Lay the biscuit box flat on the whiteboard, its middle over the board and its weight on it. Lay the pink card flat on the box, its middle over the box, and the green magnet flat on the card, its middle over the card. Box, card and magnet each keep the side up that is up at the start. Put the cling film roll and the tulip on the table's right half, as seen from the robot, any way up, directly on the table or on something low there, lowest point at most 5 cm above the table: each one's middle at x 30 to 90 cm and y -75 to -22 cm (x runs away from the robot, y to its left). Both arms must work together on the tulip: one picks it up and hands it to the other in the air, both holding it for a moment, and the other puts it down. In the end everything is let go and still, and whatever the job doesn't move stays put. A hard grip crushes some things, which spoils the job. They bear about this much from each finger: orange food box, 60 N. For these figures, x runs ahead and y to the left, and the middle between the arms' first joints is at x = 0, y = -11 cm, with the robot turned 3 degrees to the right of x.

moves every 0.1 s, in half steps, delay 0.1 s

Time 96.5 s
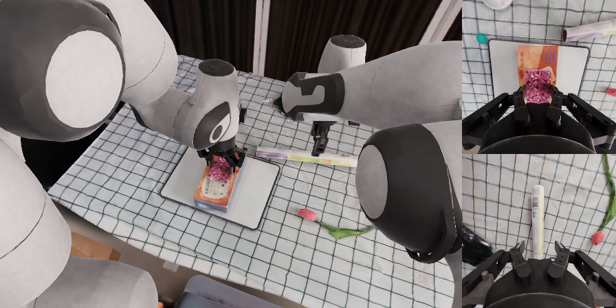C553 R562679392500600500486500401068e559561288 L494682373500600500595500470052e455537302

L493512504
L493506504
L495502503500498500519
L495502503500498500519
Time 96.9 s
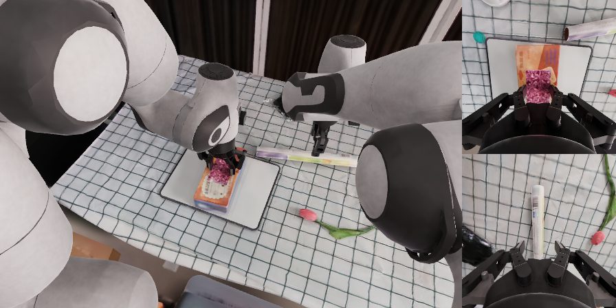C553 R562679392500600500486500401068e559561288 L494683373500600500596500470052e455537304

L495502503500498500526
L495502503500498500520
L491476508500492500480
L489452513500488500471
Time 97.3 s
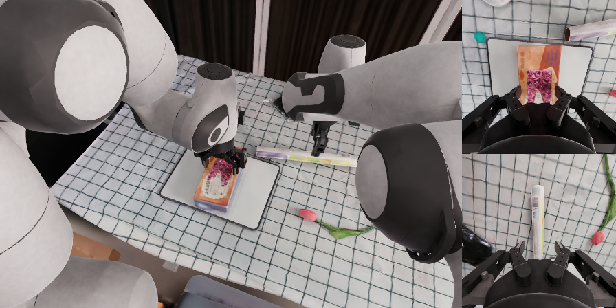C553 R562679392500600500486500401068e559561288 L493683374500600500596500471078e455537303

L478444532500472500469
L464444545498460501477
L453454557498450501486
L448468560497446499495
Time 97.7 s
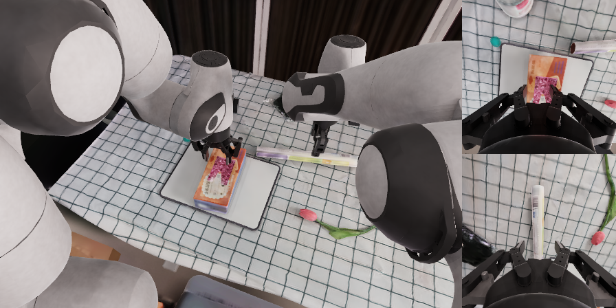C553 R562679392500600500486500401068e559561288 L489677382500600502599500487047e454537303

L449480562495444499500
L451490562495444499500
L455500565493444497500
L457506568493444497500
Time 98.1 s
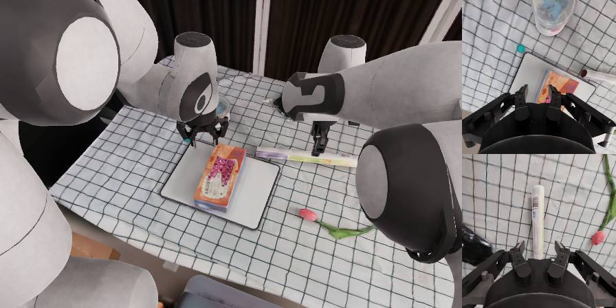C553 R562679392500600500486500401068e559561288 L480674392499600503599500515046e452538306

L458512570493444497500
L459514572493442497500
L461516571493444497500
L467518565493448497500
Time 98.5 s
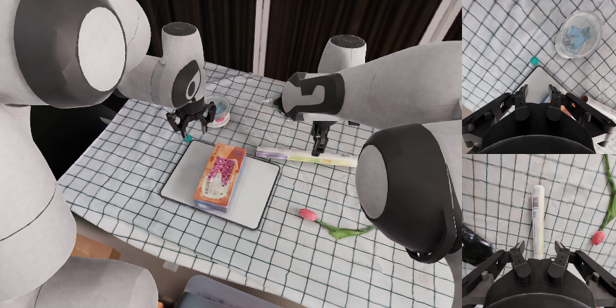C553 R562679392500600500486500401068e559561288 L472676403499600503591500542046e451541312

L478514549493460497500
L486518539495464496500
L493518530495470496500
L496516524495472496500
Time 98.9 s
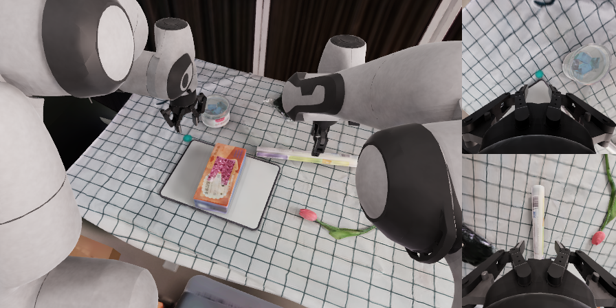C553 R561679392500600500486500401068e559561288 L467679411498600502581500558046e450545318

L498514520495476496500
L500512516495480496500
L505508511495484496500
L509510506495488496500
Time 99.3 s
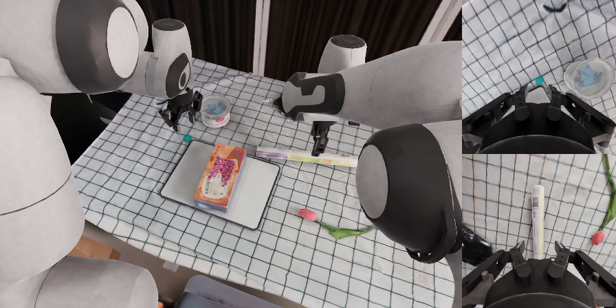C553 R562679392500600500486500401068e559561288 L465682414498600502575500566046e450547322

L511512503495490496500
L512514500495490496500
L513512499497492495500
L513506499497494495500
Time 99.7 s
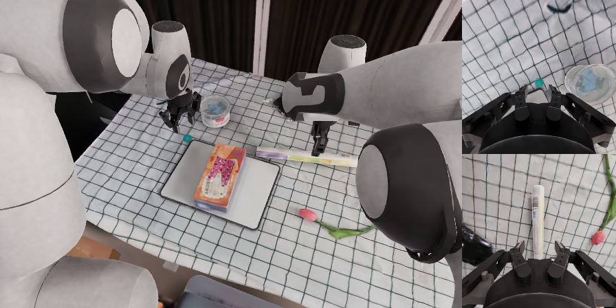C553 R561679392500600500486500401068e559561288 L464684415498600501573501569046e450548324

L515500498498496497500
L513496499
L513496499
L513496499
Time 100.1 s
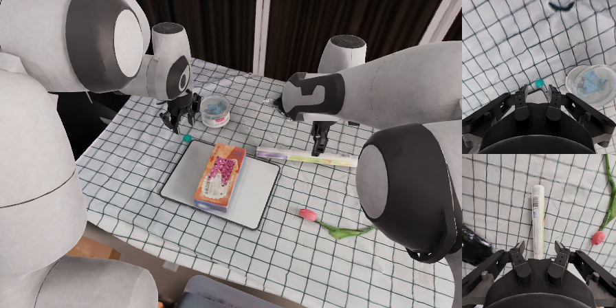C553 R561679392500600500486500401068e559561288 L464685415498600500572501569046e450549324

L512496497
L508496498
L503498498
hold
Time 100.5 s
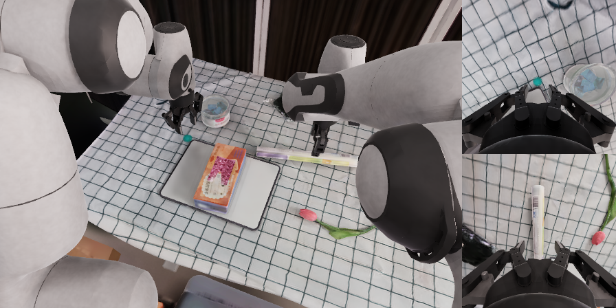C553 R561679392500600500486500401068e559561288 L466684415500600501571500570046e451549324

L498498497
L498498497
hold
hold
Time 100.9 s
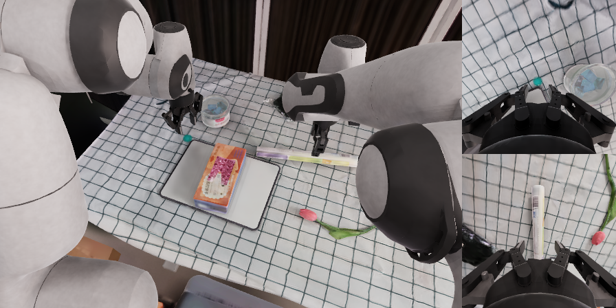C553 R561679392500600500486500401068e559561288 L466684415500600500571500571046e451549324

hold
L496520500
L492542502
L491556505
L493566507
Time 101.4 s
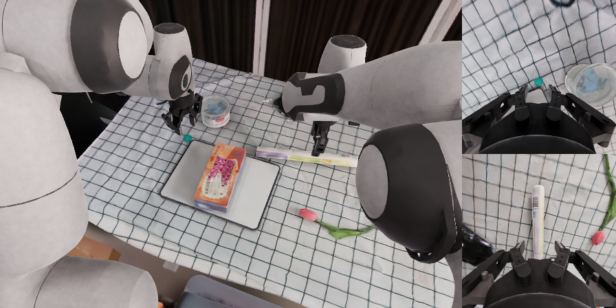C553 R562679392500600500486500401068e559561288 L465687414499600499571502570046e451550325

L496562512
L499556514
L502544515
L504536514
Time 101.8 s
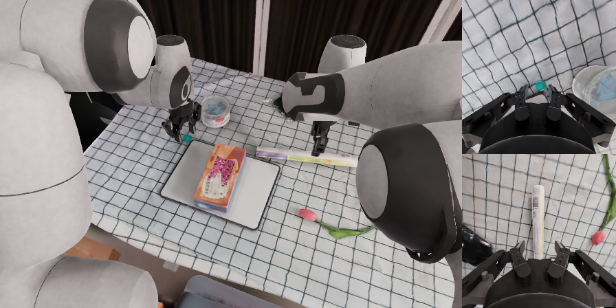C553 R562679392500600500486500401068e559561288 L464694414499600498571502570046e452553329

L503526512
L503520512
L502514511
L502510511
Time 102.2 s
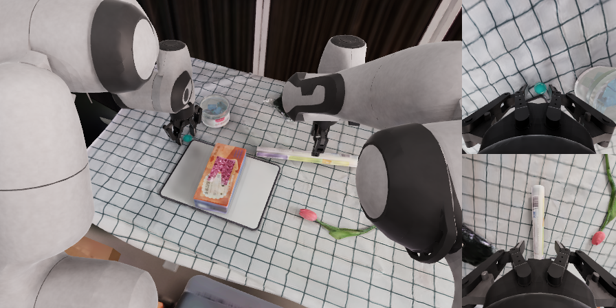C553 R562679392500600500486500401068e559561288 L464697414499600498571502570046e452555331

L502508511506500499490
L502508511506500499490
L501508509504500500486
L496508505502500499493
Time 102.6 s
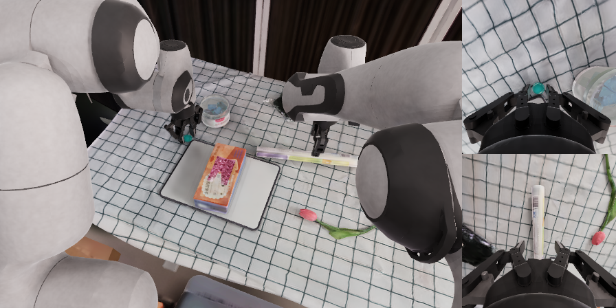C553 R562679392500600500486500401068e559561288 L465696415500600499571501570035e452555331

L495508503502500499465
L493508500500500500470
L493510500500500500472
L496510498500500500473
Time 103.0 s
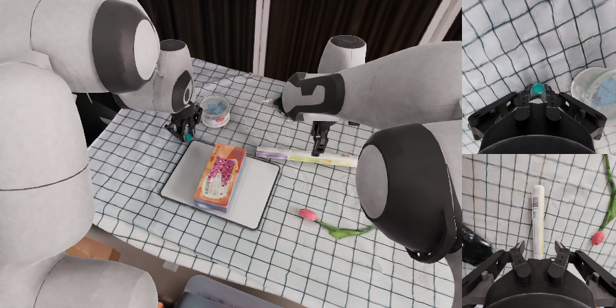C553 R562679392500600500486500401068e559561288 L465696415500600500571500570027e452555331

L496498498500500500473
L496486498
L507446484
L518406468
L539384441
L554372413
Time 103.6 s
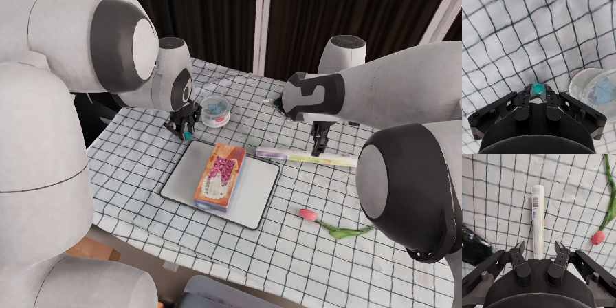C553 R562679392500600500486500401068e559561288 L466691416500600501571499570027e452552327

L559386394
L558404387
L554422385496496500490
L551434387496494500490
